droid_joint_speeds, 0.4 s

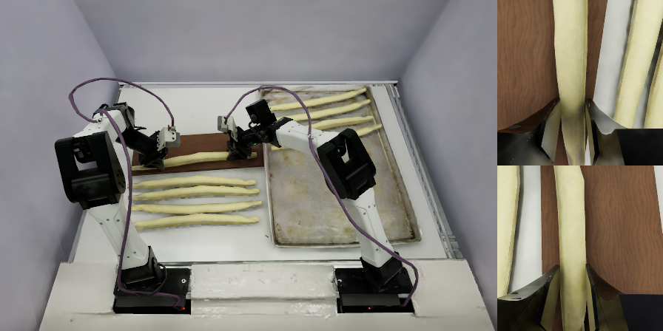R joints 34 136 102 -14 -45 -40, 404 104 43, -2 84 -53, 100 3 1, 28. L joints 12 117 85 -60 34 91, 375 325 42, 8 -55 -83, -98 -20 4, 27. Camera -109 45 859, 50 -1 -87, -1 -100 1

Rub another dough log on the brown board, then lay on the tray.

[0.00, 0.00, 0.00, 0.00, 0.00, 0.00, 0.85, 0.00, 0.00, 0.01, -0.01, 0.00, -0.02, 0.86]
